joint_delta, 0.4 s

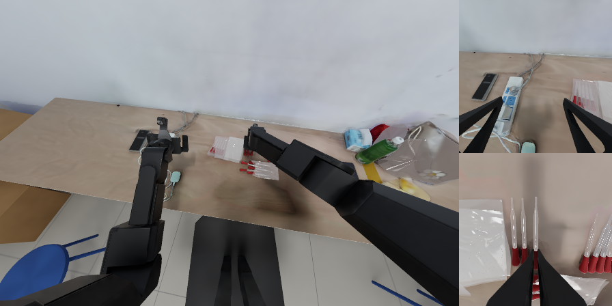R joints -38 7 59 -54 -51 -46 63, 596 -93 26, 10 -4 -99, -13 -99 3, 5. L joints -2 -10 2 105 2 0 -47, 552 274 197, 84 9 -54, 3 -99 -13, 99. Torso joints 16. Base. Camera 219 25 643, 50 1 -87, 1 -100 -1

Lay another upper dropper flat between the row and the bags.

R500488498521498506491497 B500500500
